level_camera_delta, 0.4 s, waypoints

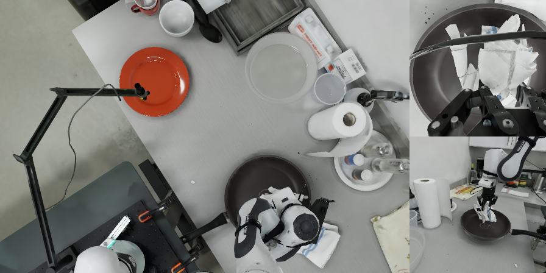R 260 1365 -178, 0 100 1, -32 1 -95, 35. Camera 1473, 0 100 5, 100 0 0

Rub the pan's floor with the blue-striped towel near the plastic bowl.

R418423590498544501465
